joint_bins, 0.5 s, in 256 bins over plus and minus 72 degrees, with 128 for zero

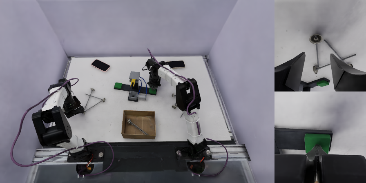R joints 26 131 111 -58 8 35, 425 -105 42, 26 -3 -97, -17 -99 -2, 0. L joints 16 88 61 -64 -5 -113, 260 367 75, -5 9 -100, 78 63 2, 53. Camera -158 15 926, 53 -1 -85, -2 -100 0

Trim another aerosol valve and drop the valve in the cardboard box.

128 128 128 128 128 128 0 128 128 128 129 128 128 146
